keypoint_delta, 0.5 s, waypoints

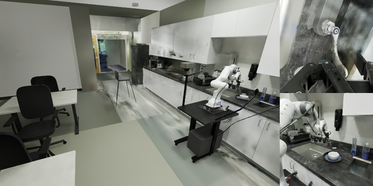R 1888 770 2464, 42 87 24, 64 -48 60, 46. Camera 895, 0 35 94, 100 0 0

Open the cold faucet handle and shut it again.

R504513502501499498496506493
